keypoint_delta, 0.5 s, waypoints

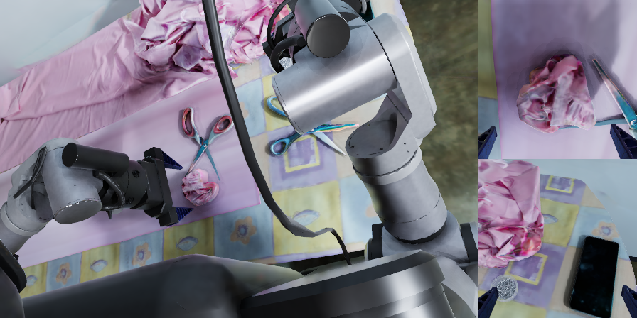R -131 504 337, -31 59 75, 92 -2 40, 103. L -459 633 71, 0 100 1, -31 -1 95, 96. Camera 708, -45 88 17, 89 45 0

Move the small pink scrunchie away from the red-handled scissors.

L500552499498500493501499504
